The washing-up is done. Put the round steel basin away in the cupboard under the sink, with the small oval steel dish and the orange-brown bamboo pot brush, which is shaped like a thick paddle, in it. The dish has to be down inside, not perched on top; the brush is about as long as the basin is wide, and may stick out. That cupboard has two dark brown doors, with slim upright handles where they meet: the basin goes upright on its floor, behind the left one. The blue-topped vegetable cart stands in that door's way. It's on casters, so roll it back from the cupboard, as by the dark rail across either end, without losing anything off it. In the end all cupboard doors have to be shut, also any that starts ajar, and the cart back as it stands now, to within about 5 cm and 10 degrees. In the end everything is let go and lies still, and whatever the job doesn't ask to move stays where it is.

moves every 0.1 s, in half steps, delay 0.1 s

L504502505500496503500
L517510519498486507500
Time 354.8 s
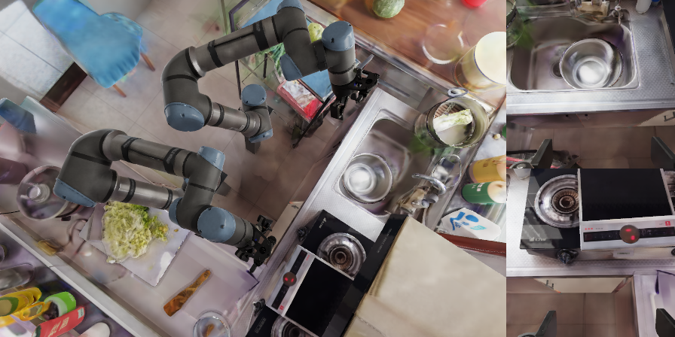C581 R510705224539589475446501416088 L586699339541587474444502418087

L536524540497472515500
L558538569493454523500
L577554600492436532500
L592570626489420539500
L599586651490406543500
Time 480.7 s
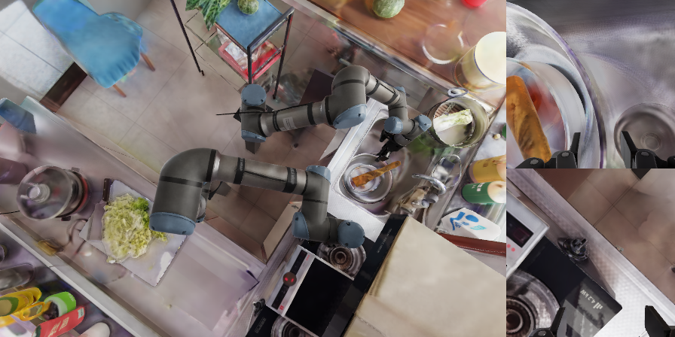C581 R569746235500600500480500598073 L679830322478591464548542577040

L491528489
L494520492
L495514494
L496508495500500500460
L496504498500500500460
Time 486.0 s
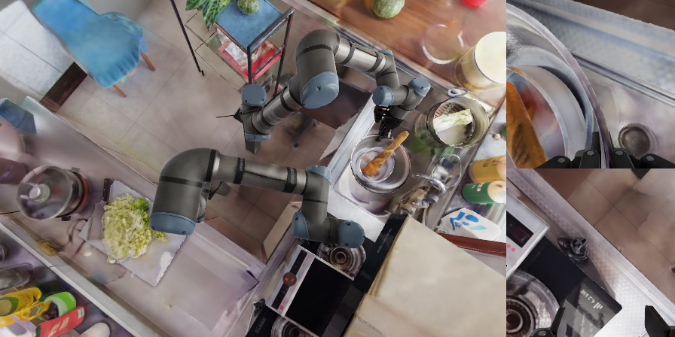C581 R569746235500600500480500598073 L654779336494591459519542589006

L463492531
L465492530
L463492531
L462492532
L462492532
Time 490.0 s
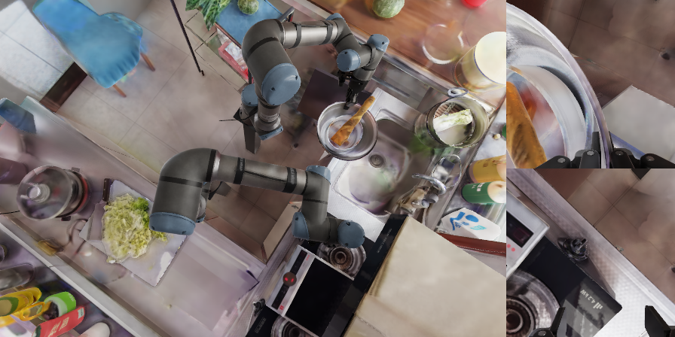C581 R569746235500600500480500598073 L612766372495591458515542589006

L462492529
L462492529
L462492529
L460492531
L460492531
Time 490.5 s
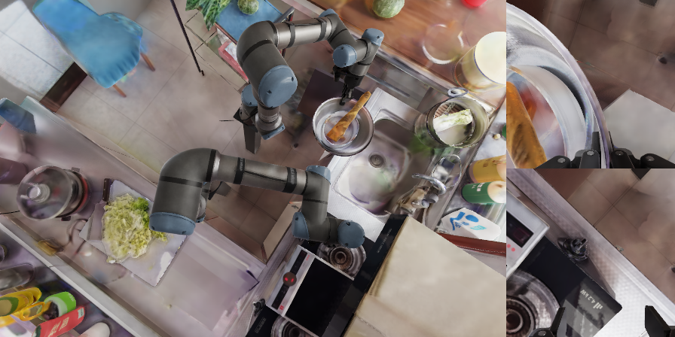C581 R569746235500600500480500598073 L606765376495591458515542590006

L459492532
L460492531500498500493
L462494529
L464494528
L467494526
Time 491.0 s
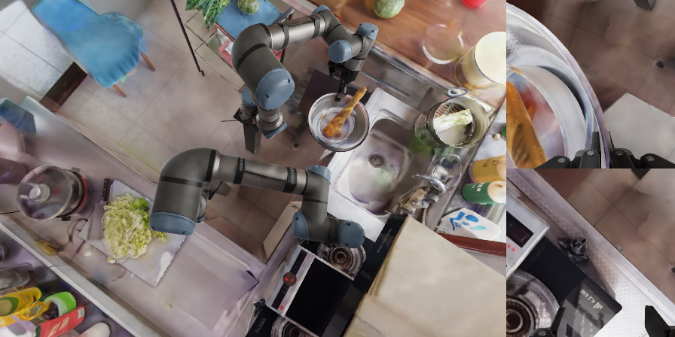C581 R569746235500600500480500598073 L600763381496591458515542590006

L470494523
L472496522
L475496520
L476498518
L478498517
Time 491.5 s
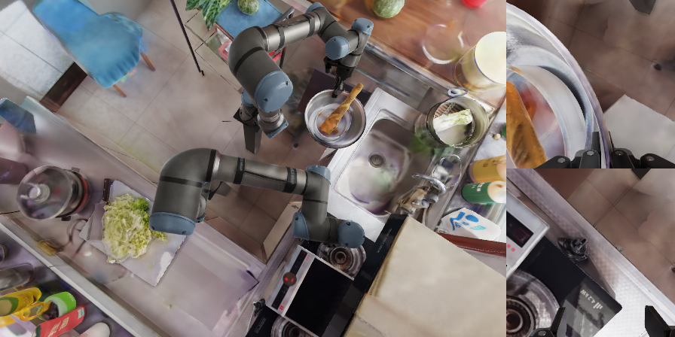C581 R569746235500600500480500598073 L596762384496591459515542590006

L480498513
L481498512
L483498511
L485500509
L485500509
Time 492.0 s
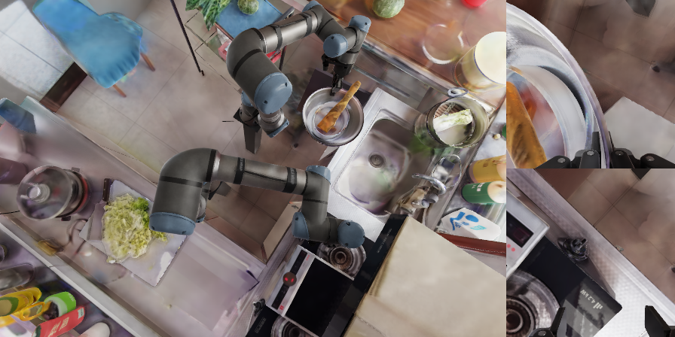C581 R569746235500600500480500598073 L594761386496591459515542590006

L487500510
L489500509
L489500509
L489500506
L489500506
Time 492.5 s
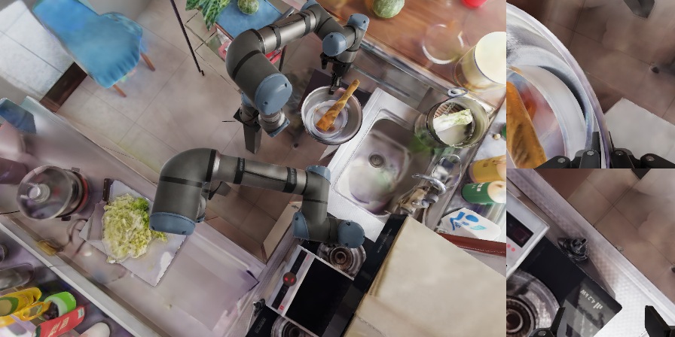C581 R569746235500600500480500598073 L593761388496591459515542590006

L491500505
L491502505
L491502505
L491502505
L491502505
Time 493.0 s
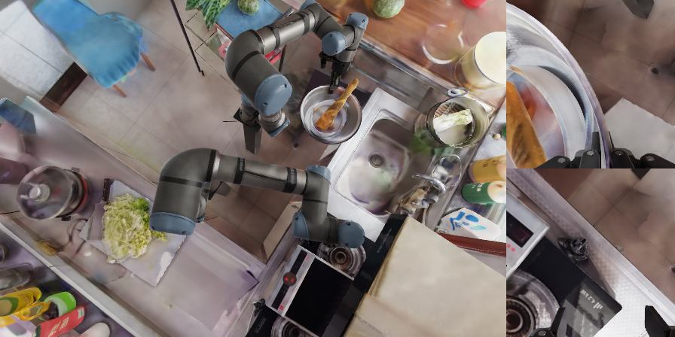C581 R569746235500600500480500598073 L592761388496591459515542590006

L491500505
L489500506
L491500505
L492502503
L494502502
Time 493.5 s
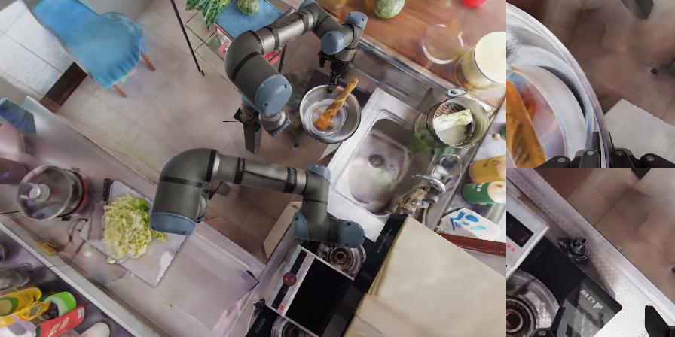C581 R569746235500600500480500598073 L591760389496591459515542590006

L496502501
L496502501
L496502501
L498502501
L498502501
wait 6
L502506503
L505526514
L510556530500498500493
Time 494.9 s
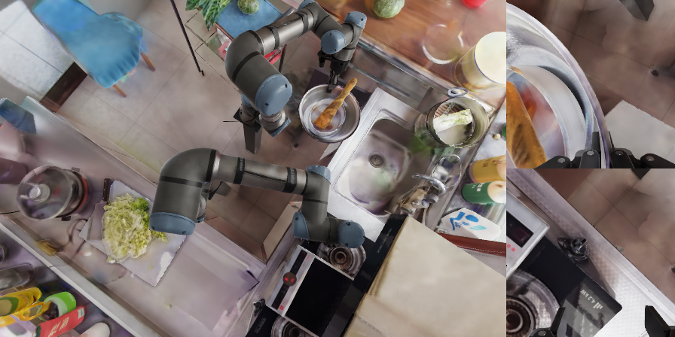C581 R569746235500600500480500598073 L590761390495591458514542590006

L515594549
L516632566
L512668577500496500493
L502696582
L488718580502496499493
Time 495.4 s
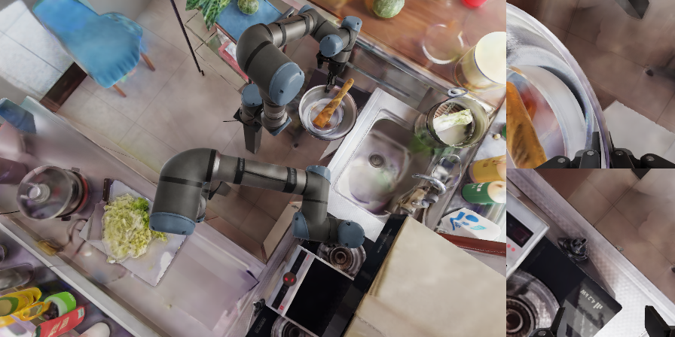C581 R569746235500600500480500598073 L592776397496591458513542590006

L471730570
L456736557502496499493
L441732541
L428720525500496500493
L421700508
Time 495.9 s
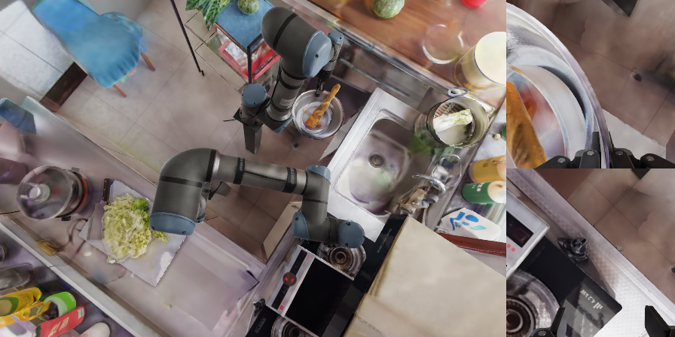C581 R569746235500600500480500598073 L587814408497591459512542590007

L419676494500496500493
L422650484
L430624478500496500493
L440594478
L455566481
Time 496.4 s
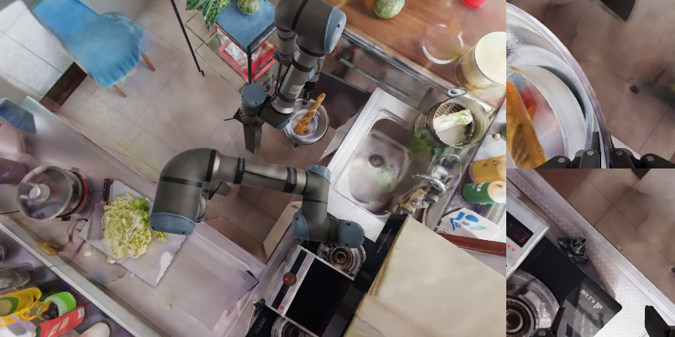C581 R569746235500600500480500598073 L577836407498591458510542590007

L472540486
L484522492
L491512495
L496506498
L497504500
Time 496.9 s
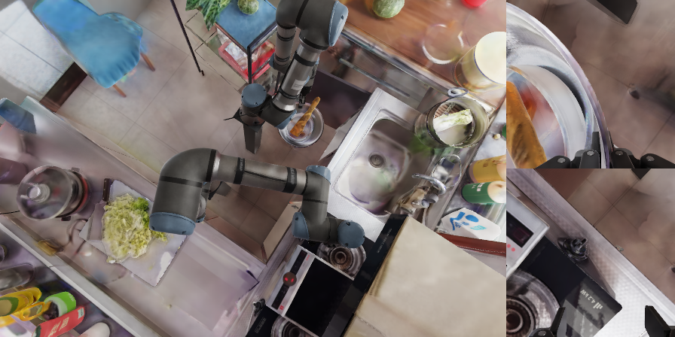C581 R569746235500600500480500598073 L573842405498591458510542590007

hold
hold
L501502502500498500493
L509510505502492499493
L519524511503484500493
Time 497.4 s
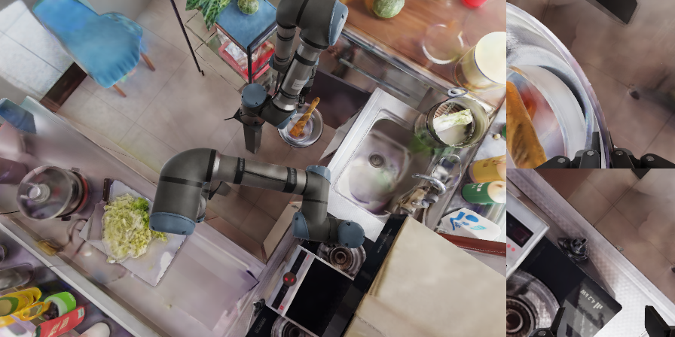C581 R569746235500600500480500598073 L572843405498591458509542590007

L529542518507474502493
L540562525508466504493
L549580528511456504493
L556596530511448504493
L561610526512440503493
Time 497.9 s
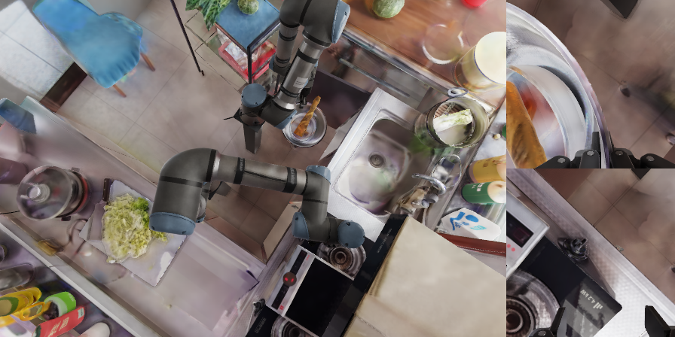C581 R569746235500600500480500598073 L576850408503592462496539592007

L563620522511432501493
L564628514510426500493
L559634505507424499493
L555634493505422496493
L548632480502420496493
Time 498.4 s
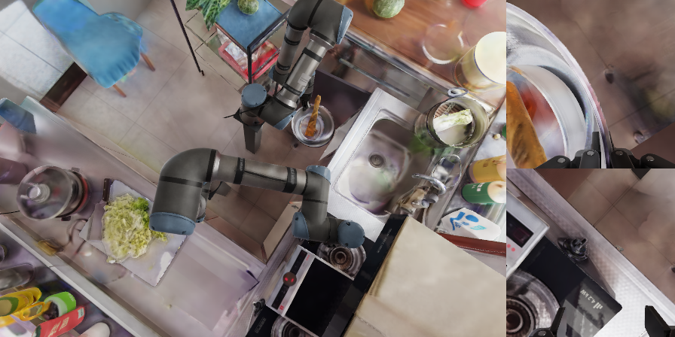C581 R569746235500600500480500598073 L586868411514594470463533587007

L540626469501422494493
L531618458498424491493
L522608450495426491493
L514596443494432489493
L508582441493438491493
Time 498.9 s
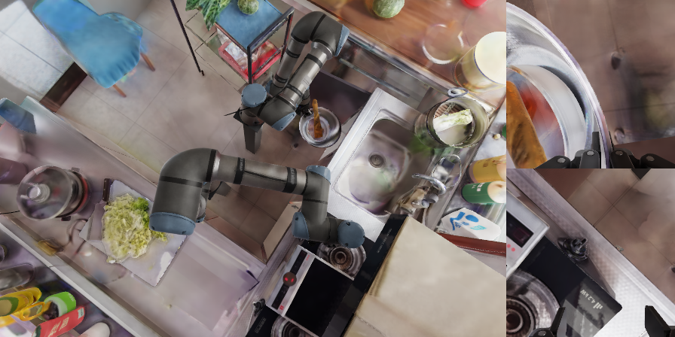C581 R569746235500600500480500598073 L591887407527594479433534566007

L502568443491444489493
L500554447493454491493
L497540454493462491493
L499528466495474494493
L500516477496482495493
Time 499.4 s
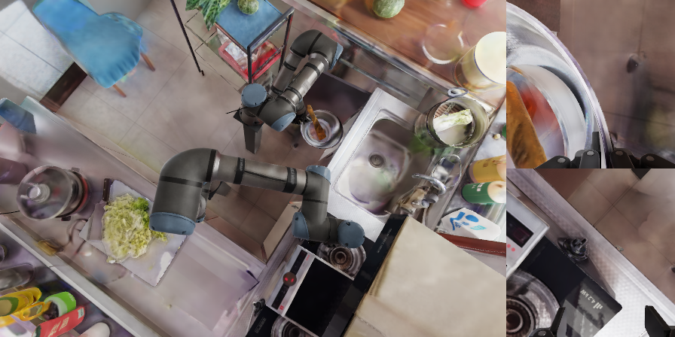C581 R569746235500600500480500598073 L591898398537591484419540542007

L500510487498490497493
L502504493
hold
hold
L507506499
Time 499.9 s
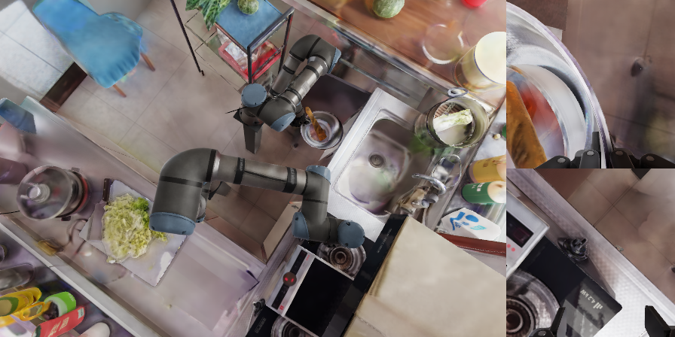C581 R569746235500600500480500598073 L591899397539591485417542538007

L520526500500504500493
L542556498500508500493
L566588494501512502493
L598618490501516502493
L632642481501520502493
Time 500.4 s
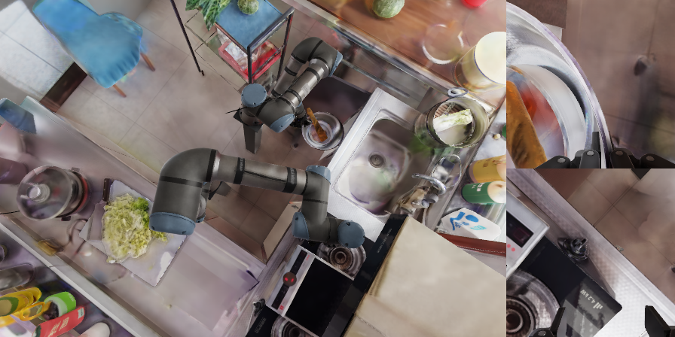C581 R569746235500600500480500598073 L597906397539591484419542541007

L665654471501522502493
L695656455501524502493
L658616459500520500493
L676608443500520500493
L690594421500522500493
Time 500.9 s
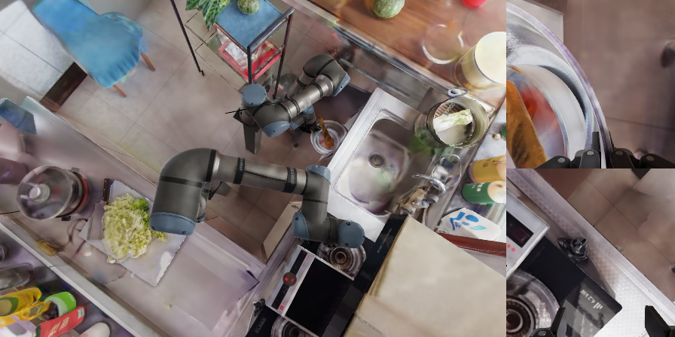C581 R569746235500600500480500598073 L618926392536591481423541549007

L710588398500524500493
L668564413500518500493
L670552396500518500493
L663538387500518500493
L657530379500518500493
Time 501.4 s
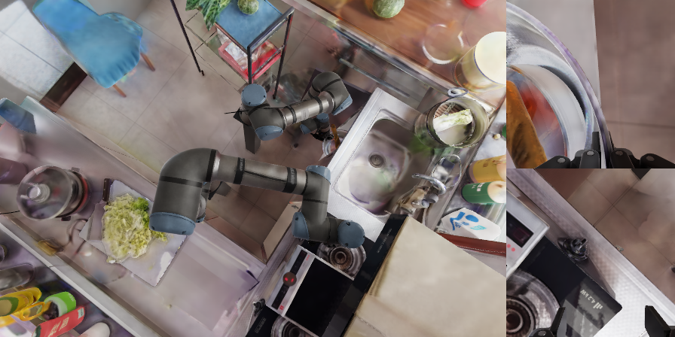C581 R569746235500600500480500598073 L645939380534591477429541557007

L639520382500516500493
L608512404500512500493
L570506433500508500493
L541502461
L521500478
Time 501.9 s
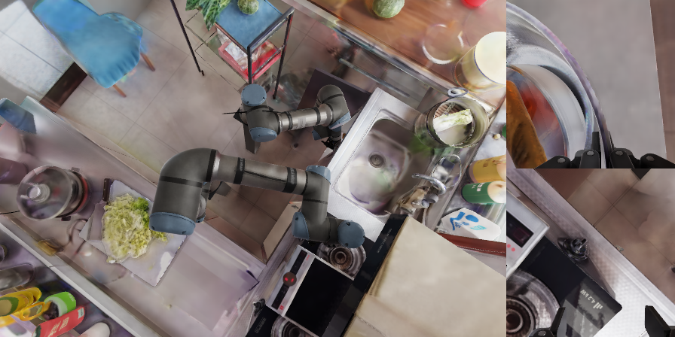C581 R569746235500600500480500598073 L664942364533591474433542562007

L510500490
L506500495
hold
hold
hold
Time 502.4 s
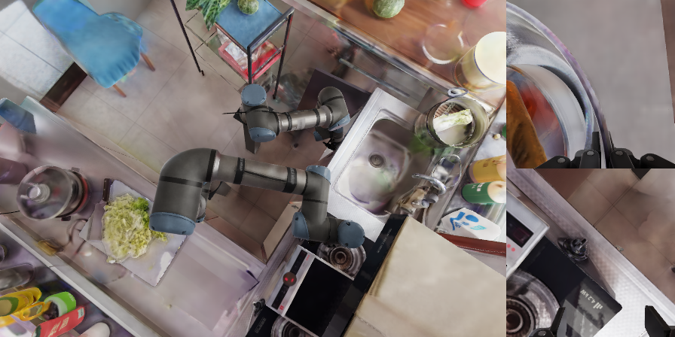C581 R569746235500600500480500598073 L666942363532591474434542562007

L498512501
L498524501
L498534501
L498532501
L498536501
L498540501
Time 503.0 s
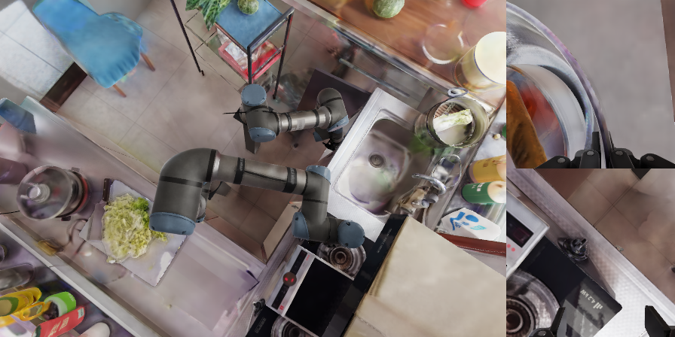C581 R569746235500600500480500598073 L666945362532591474434541562007

L498542501
L498538501
L500534503
L500524503
L500516503
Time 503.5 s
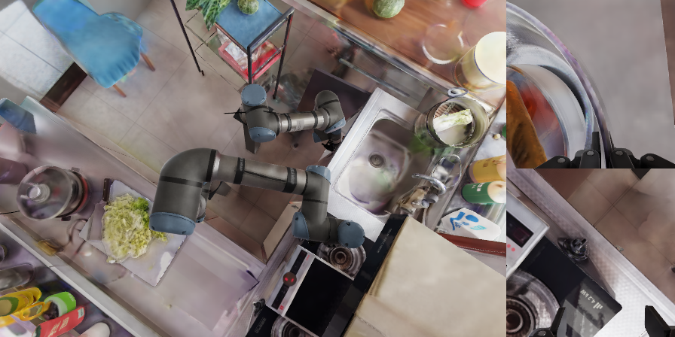C581 R569746235500600500480500598073 L666951362532591474433541562007

L500508503500500500523
L498504501500500500523
L498502501500500500523
L498500501500500500523
L498500501500500500516
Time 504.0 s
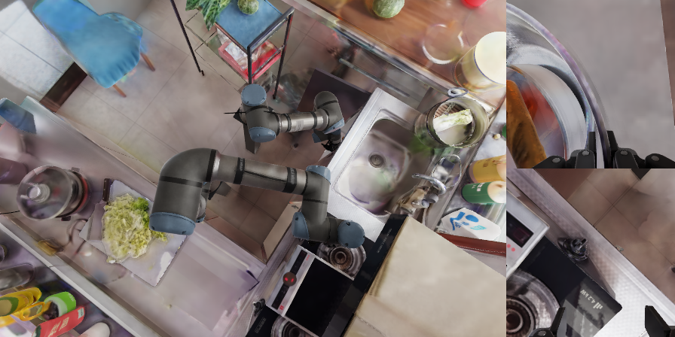C581 R569746235500600500480500598073 L666952363532591474434541562028

hold
hold
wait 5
L495476506
L487456513
L466418524501494504500
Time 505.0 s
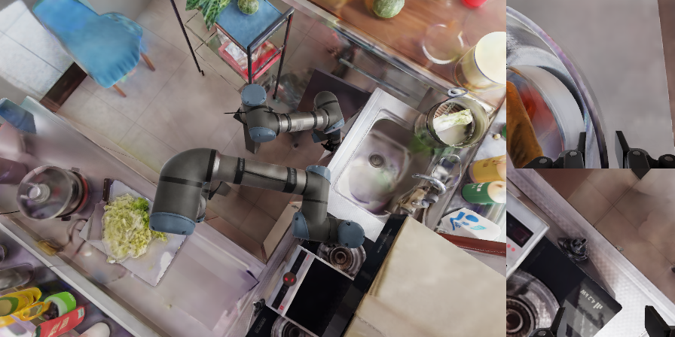C581 R569746235500600500480500598073 L665952363532591474433541562029

L446386534500490510500
L423364542501484514500
L410352547500480520500
L427382536501484514500
L420382537502482519500
